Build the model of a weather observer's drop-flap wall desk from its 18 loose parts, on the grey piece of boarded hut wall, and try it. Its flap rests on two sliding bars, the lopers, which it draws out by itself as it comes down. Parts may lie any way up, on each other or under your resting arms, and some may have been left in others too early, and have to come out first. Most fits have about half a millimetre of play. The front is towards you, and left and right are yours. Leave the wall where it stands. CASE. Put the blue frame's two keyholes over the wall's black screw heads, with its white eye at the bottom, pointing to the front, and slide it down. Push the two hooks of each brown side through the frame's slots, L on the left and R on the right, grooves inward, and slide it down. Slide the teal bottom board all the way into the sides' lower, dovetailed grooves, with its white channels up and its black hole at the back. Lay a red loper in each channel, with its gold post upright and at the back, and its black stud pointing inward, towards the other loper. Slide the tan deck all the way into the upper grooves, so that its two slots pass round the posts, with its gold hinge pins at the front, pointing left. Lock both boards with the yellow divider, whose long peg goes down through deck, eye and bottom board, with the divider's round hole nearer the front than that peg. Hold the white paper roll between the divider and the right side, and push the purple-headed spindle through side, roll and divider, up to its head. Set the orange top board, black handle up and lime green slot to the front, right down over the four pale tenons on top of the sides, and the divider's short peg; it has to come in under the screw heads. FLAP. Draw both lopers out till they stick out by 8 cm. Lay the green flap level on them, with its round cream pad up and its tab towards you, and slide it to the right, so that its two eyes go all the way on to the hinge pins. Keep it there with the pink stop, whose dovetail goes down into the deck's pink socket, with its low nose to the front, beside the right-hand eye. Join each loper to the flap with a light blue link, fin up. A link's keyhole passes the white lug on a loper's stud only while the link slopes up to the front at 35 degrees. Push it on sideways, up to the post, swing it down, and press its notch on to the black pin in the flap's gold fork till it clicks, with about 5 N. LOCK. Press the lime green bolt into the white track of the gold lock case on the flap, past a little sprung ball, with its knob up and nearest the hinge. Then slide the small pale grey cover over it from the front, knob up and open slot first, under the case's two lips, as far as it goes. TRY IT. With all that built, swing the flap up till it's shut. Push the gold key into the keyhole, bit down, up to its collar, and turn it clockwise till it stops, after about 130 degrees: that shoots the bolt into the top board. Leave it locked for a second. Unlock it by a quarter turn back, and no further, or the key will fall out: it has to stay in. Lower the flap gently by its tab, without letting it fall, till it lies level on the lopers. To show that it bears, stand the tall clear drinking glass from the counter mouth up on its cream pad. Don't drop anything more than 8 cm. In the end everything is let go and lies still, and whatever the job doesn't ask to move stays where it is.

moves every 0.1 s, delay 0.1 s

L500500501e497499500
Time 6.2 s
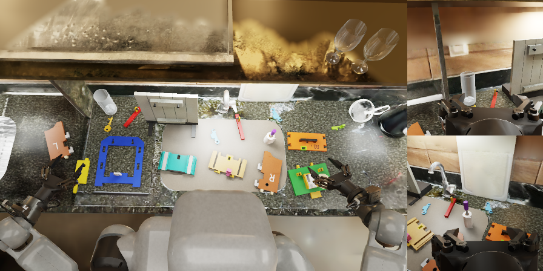C570 R608745315467558574592503538090e603709171 L385743319536527589593501462090e413761197

L499501503499502502500e490495499
L498502506498505505500e478488499
L497503509497507507500e468481499
L497504513496509508500e460475500
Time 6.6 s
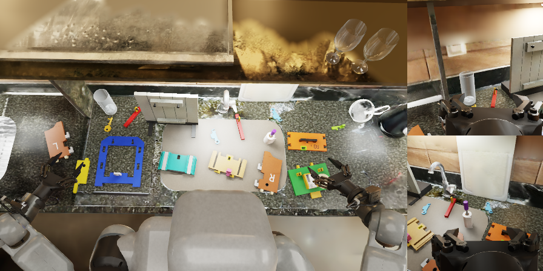C570 R608745315467558574592503538090e603709171 L384743320539530587591505458090e407758197

L498506516495512510500e453468503
L499509518493513511500e449461507
L501512520492514511500e448455512
L504516522492516512500e448450518
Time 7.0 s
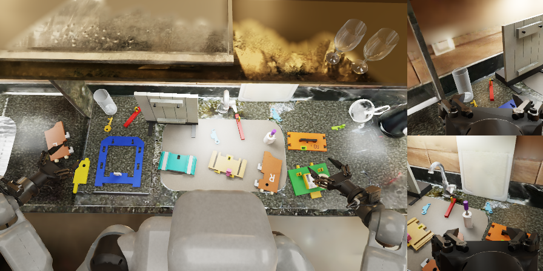C570 R608745315467558574592503538090e603709171 L384745328548543577580515442090e388744200

L506520523491517512500e450445526
L508523523490517512500e454443534
L511526523490518512500e460442542
L514530522490518511500e466443550
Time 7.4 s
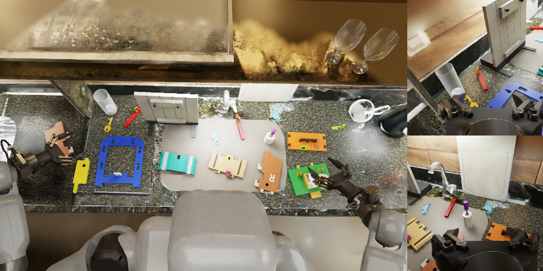C570 R608745315467558574592503538090e603709171 L387752338556560557559519422090e368721212

L516533520489518511500e474446556
L517535518489518510500e482451561
L519535517490517509500e490456563
L519537514491516509500e498462563
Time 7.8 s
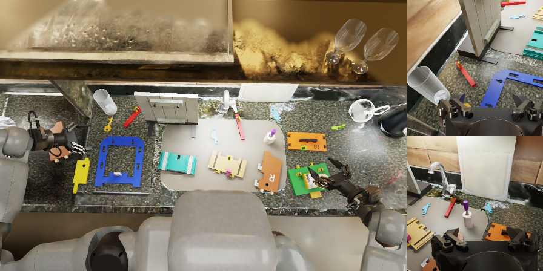C570 R608745315467558574592503538090e603709171 L395764346558575532533514407090e357700235

L520536511492516508500e504470561
L519533509492515507500e509475558
L517531506493512507500e512481552
L516527505495510505500e513486544
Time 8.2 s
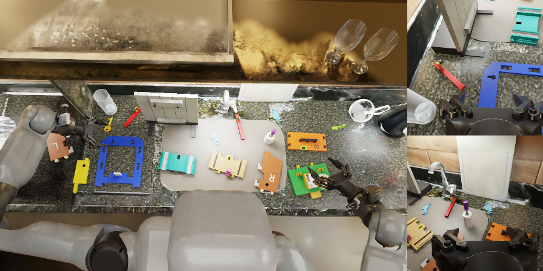C570 R608745315467558574592503538090e603709171 L404777351554584510509506401090e359687259

L514523502495509504500e512491536
L509517502496507503500e510495526
L505510501498504501500e506498515
L501504500e502499505
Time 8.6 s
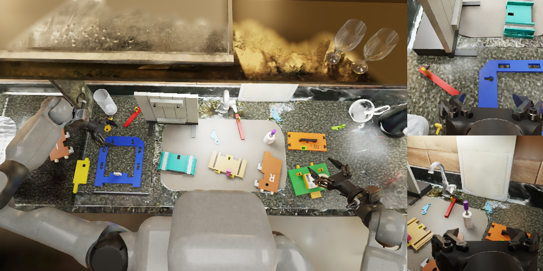C570 R608745315467558574592503538090e603709171 L409785353550586499497501400090e363684273

L499502499
hold
hold
hold
L500500501500500500470
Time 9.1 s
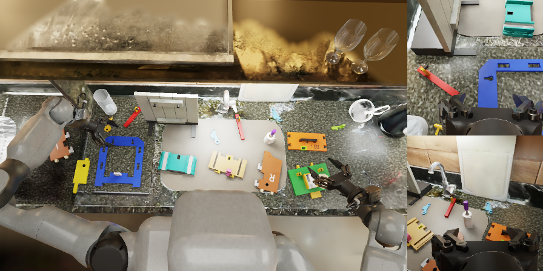C570 R608745315467558574592503538090e603709171 L409786352550586499497500400090e363683274

L500500501500500500470
L500500500500500500479
L500500500500500500495
hold
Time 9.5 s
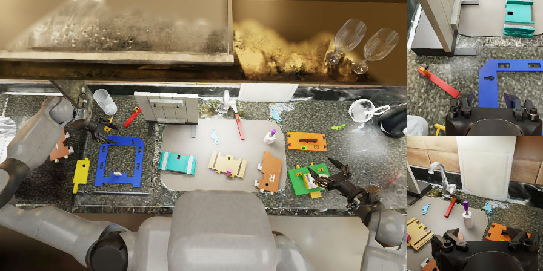C570 R608745315467558574592503538090e603709171 L409786353550586499497500400060e363683274

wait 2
L501502500
L501504500
L501506499
L501506499
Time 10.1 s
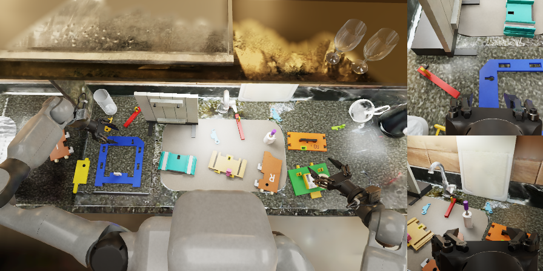C570 R608745315467558574592503538090e603709171 L410787353550586499497500400060e363683274

L500506499
L500505500
L501505500
L501505500
